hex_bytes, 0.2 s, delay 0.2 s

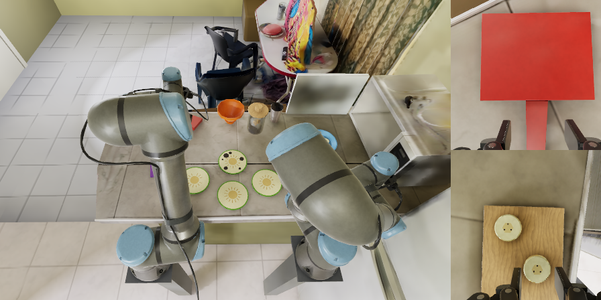R 550 945 415, 17 98 3, 19 0 -98, 37. L -210 936 799, 0 100 1, 92 0 -39, 56. Camera 997, 1 82 57, 100 -1 0

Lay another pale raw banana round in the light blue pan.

80180382A80080080094E8008008008008008005B7
